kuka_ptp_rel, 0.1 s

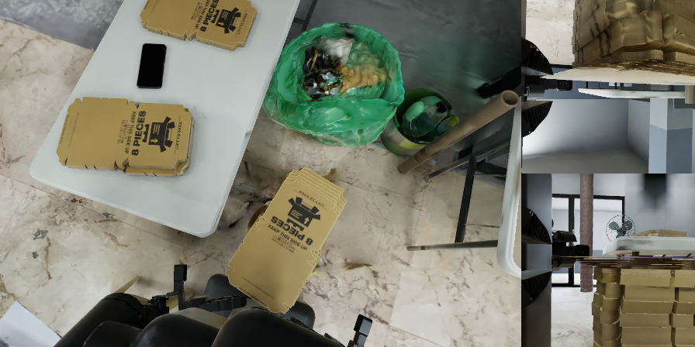R joints 44 -22 0 -99 -44 47 73, 56 -92 -69, 22 98 0, 0 0 -100, 28. L joints 52 12 5 -106 49 44 -63, 71 66 -51, 44 -90 -1, 0 -1 100, 28. Camera 186 49 880, 27 9 -96, 31 -95 0

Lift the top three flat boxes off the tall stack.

R: GRIP(26.9)
L: PTP_REL {A1 -0.62, A2 1.71, A3 -1.27, A4 0.40, A5 1.99, A6 -0.97, A7 1.50}
L: GRIP(27.7)
